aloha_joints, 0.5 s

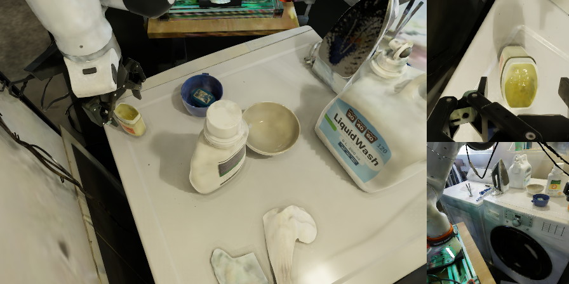R joints -25 38 6 -73 -2 111 -75, 686 -257 73, -2 1 -100, -82 57 2, 79. Camera 1047 -65 595, -46 1 -89, 4 100 -1
[-0.437, 0.670, 0.105, -1.272, -0.029, 1.944, -1.315, 0.93]

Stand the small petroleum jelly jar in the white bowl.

[-0.436, 0.677, 0.105, -1.318, -0.034, 2.018, -1.323, 0.93]
